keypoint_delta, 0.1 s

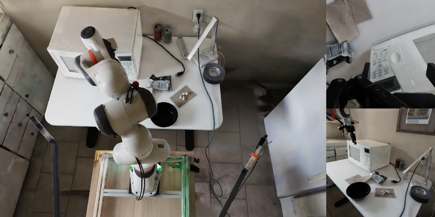R -300 1088 822, 8 97 22, -92 -1 39, 84. Camera 1428, 0 89 45, 100 0 0

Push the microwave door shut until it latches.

R498500497504500491496503494
